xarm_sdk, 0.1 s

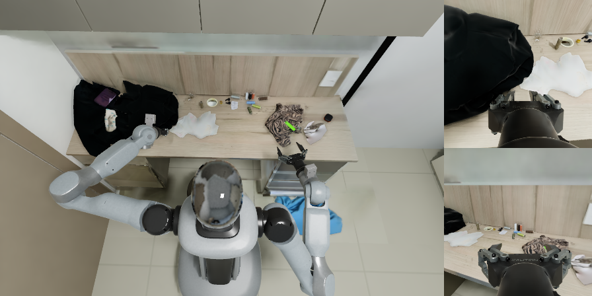R 415 -329 201, 92 25 -28, 27 -96 2, 101. L 540 323 111, 58 -5 -81, -7 -100 2, 35. Camera -154 -16 1257, 46 1 -89, 2 -100 0
right.set_servo_cartesian([415.0, -329.0, 201.4, 176.8, -73.5, 18.6])
right.set_gripper_position(850)
left.set_servo_cartesian([539.6, 323.4, 111.1, 178.9, -35.9, -3.4])
left.set_gripper_position(295)

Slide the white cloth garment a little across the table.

left.set_servo_cartesian([572.7, 312.9, 89.9, 179.5, -29.8, 2.3])
left.set_gripper_position(288)
